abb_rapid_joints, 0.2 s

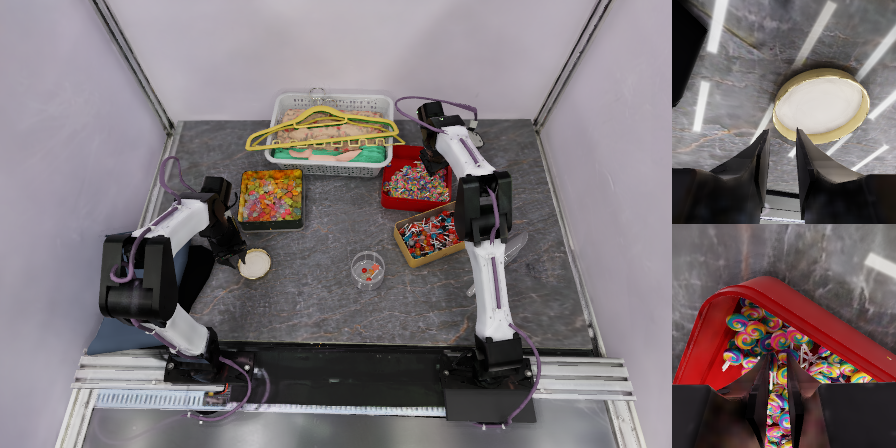R joints 10 147 130 -57 22 75, 551 -235 29, 33 -31 -89, -89 -40 -20, 12. L joints -3 91 54 -46 0 -28, 254 276 47, 11 0 -99, 43 -90 5, 20. Camera -182 -24 989, 50 5 -87, 3 -100 -4
T_ROB_R: MoveAbsJ [10.0,146.6,129.9,-56.8,22.5,75.3], vmax, fine, tool0;
T_ROB_R: g_MoveTo 11.8;
T_ROB_L: MoveAbsJ [-3.1,91.4,53.7,-45.8,-0.3,-28.5], vmax, fine, tool0;
T_ROB_L: g_MoveTo 20.0;

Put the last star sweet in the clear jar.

T_ROB_R: MoveAbsJ [9.8,147.1,131.3,-57.4,22.3,75.7], vmax, fine, tool0;
T_ROB_R: g_MoveTo 12.1;
T_ROB_L: MoveAbsJ [-2.8,92.2,53.4,-45.7,-0.7,-28.6], vmax, fine, tool0;
T_ROB_L: g_MoveTo 15.3;
